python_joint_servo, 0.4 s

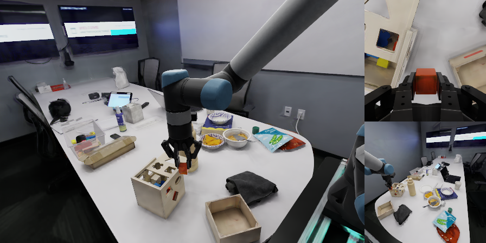R joints -169 -77 122 -134 -88 63, 428 233 204, -3 3 -100, -79 -62 0, 26. Camera 28 535 589, 71 -56 -42, -65 -76 -9
arm.servo_j([-2.942, -1.340, 2.133, -2.340, -1.537, 1.108])
arm.gripper.move(0.026)

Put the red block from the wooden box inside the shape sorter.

arm.servo_j([-2.855, -1.106, 1.778, -2.188, -1.503, 1.531])
arm.gripper.move(0.017)
